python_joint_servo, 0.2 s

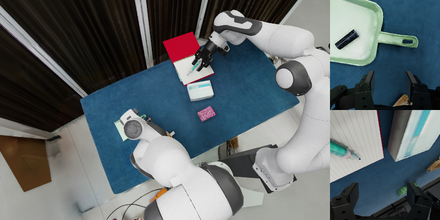R joints -13 44 13 -89 39 106 39, 625 -108 108, -26 73 -63, -89 7 45, 60. L joints 14 -1 -9 -159 -32 169 -28, 422 304 97, 22 -8 -97, 30 -94 15, 38. Camera 169 281 1135, 27 -11 -96, -40 -92 0
right.servo_j([-0.221, 0.775, 0.230, -1.551, 0.684, 1.849, 0.683])
right.gripper.move(0.060)
left.servo_j([0.237, -0.015, -0.156, -2.778, -0.562, 2.957, -0.486])
left.gripper.move(0.038)

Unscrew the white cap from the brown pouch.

right.servo_j([-0.278, 0.706, 0.259, -1.707, 0.848, 1.856, 0.766])
left.servo_j([0.246, -0.100, -0.214, -2.850, -0.414, 2.937, -0.929])
